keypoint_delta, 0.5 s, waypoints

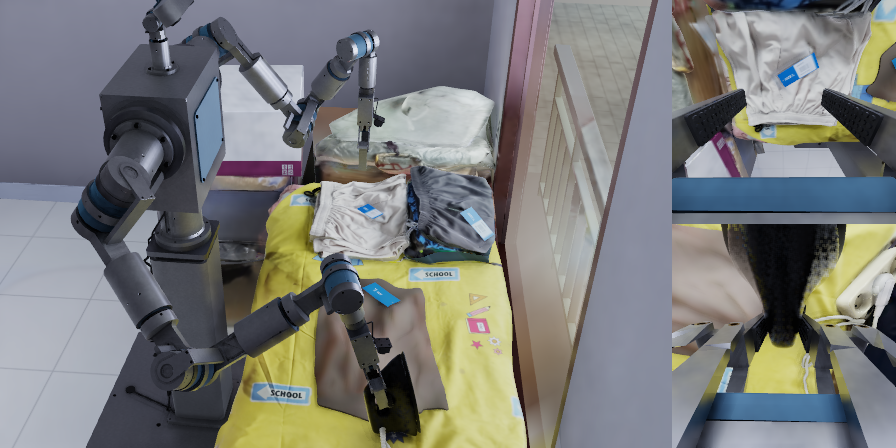R 90 1219 1161, 25 97 6, 22 0 -97, 35. L 77 1132 1963, -2 100 -1, -9 -1 -100, 93. Camera 1318, 0 56 83, 100 0 0

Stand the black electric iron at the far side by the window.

R504470504509500466493500535 L500500500500500500500500500
